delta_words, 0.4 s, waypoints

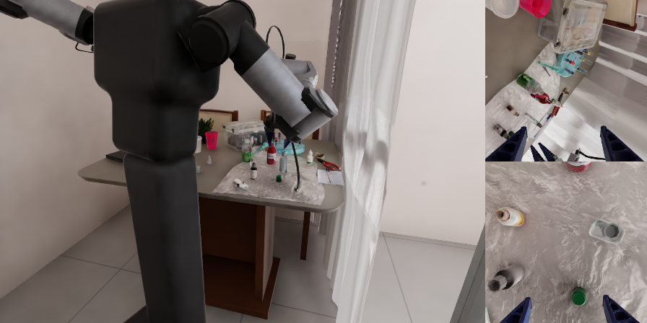R 132 308 1006, -12 93 34, 99 9 8, 56. L -356 64 1206, 69 60 40, 37 -77 52, 58. Camera 442, 0 35 94, 100 0 0

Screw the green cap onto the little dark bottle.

R down 65 near 28 tipnear 15 ccw 1 tipright 5 open 1 L tipaway 0 close 1
